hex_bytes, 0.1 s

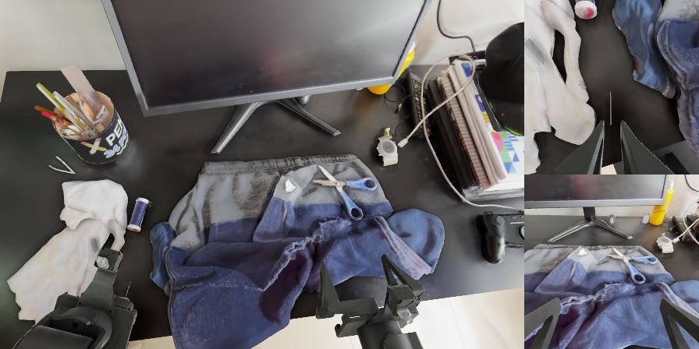R 207 505 56, -10 35 93, 99 -2 12, 99. L -159 578 2, 7 94 34, 97 1 -23, 16. Camera 619, 11 92 37, 99 -12 0

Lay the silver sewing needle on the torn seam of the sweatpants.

80080080080080080001C8027EF84B800800800D68
